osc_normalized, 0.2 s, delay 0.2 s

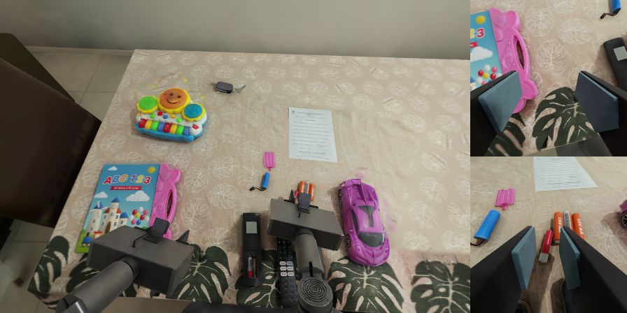R 560 -101 36, 75 -16 -64, -21 -98 0, 24. L 449 214 100, 48 -14 -87, -26 -97 1, 59. Camera 374 65 608, 48 1 -88, 2 -100 0

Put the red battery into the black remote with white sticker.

[-0.001, 0.003, -0.053, 0.015, 0.000, -0.015, 0.41, 0.000, 0.000, 0.000, 0.000, 0.000, 0.000, -0.39]
